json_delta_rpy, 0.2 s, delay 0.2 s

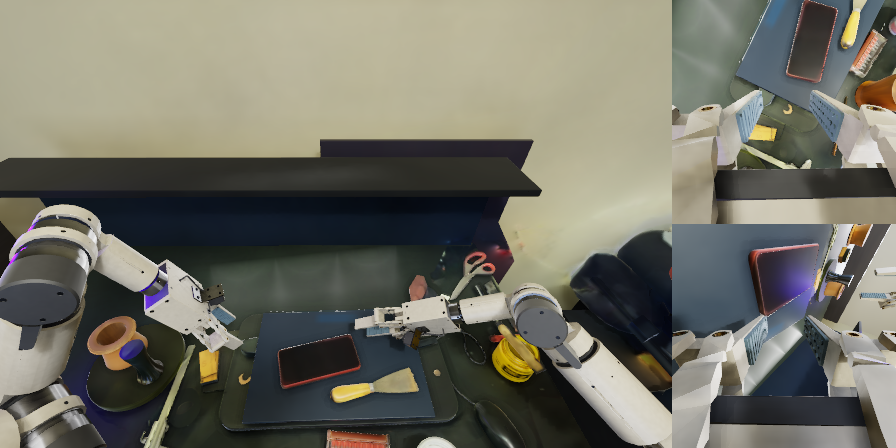R 522 -75 116, 20 82 -54, -15 57 81, 40. L 479 188 181, 16 -35 -92, -89 -45 1, 50. Base. Camera 168 -1 676, 79 -2 -62, -2 -100 0

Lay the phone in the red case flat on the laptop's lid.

{"right": {"position": {"x": 1.5, "y": -1.0, "z": 6.8}, "rotation": {"roll": -0.1, "pitch": -0.3, "yaw": -0.1}}}
